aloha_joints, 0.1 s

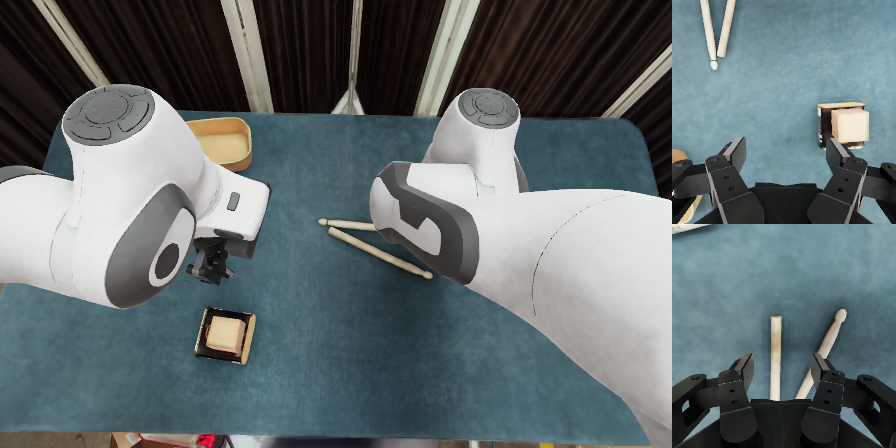R joints 0 12 1 -133 1 145 49, 524 -236 123, 1 1 -100, -100 7 0, 51. L joints -10 -14 -10 -143 -8 130 43, 418 86 244, 0 -7 -100, -98 21 -1, 70. Camera 223 -67 837, 37 0 -93, 1 -100 1
[-0.170, -0.239, -0.172, -2.492, -0.140, 2.272, 0.742, 0.83, 0.006, 0.204, 0.022, -2.322, 0.018, 2.533, 0.864, 0.60]

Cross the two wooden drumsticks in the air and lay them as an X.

[-0.186, -0.122, -0.196, -2.415, -0.144, 2.304, 0.716, 0.83, 0.020, 0.343, 0.019, -2.258, 0.015, 2.606, 0.899, 0.59]
